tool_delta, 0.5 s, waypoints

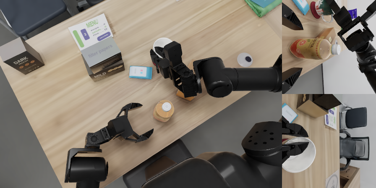R 58 760 351, -43 54 73, 86 0 51, 12. L 35 774 88, 85 35 39, 42 0 -91, 94. Camera 874, 0 97 22, 100 0 0

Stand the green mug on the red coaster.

R480502514499500500518 L500500500500500500500
